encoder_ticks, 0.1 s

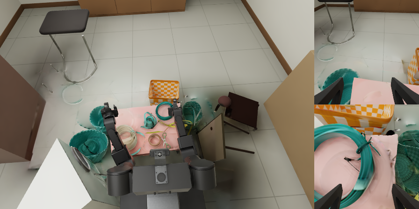R joints -31 0 8 -70 -3 -7 63, 602 -154 86, 61 2 -79, 2 -100 0, 66. L joints 27 -3 20 104 0 -12 -59, 544 337 298, 93 17 -32, 17 -98 -2, 63. Camera -161 7 1383, 54 -1 -84, -6 -100 -3
1692,2043,2142,1256,2015,1969,2765,66,2351,2016,2280,3234,2053,1909,1372,63

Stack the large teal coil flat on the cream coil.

1670,2043,2144,1291,2014,1970,2770,66,2361,2026,2276,3234,2051,1918,1379,64
